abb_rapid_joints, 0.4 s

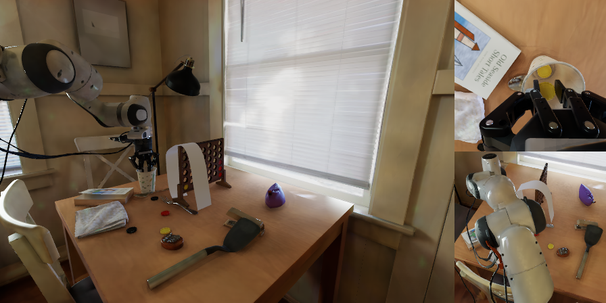R joints 42 55 -9 -65 7 118 124, 617 447 94, -1 -2 -100, 100 -1 -1, 31. Camera 184 -509 429, 69 69 -23, 70 -71 0
MoveAbsJ [41.8,54.8,-9.0,-64.9,6.9,118.0,124.0], vmax, fine, tool0;
g_MoveTo 30.8;

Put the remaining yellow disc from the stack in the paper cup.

MoveAbsJ [41.5,55.2,-8.5,-65.2,7.3,119.9,123.7], vmax, fine, tool0;
g_MoveTo 0.4;
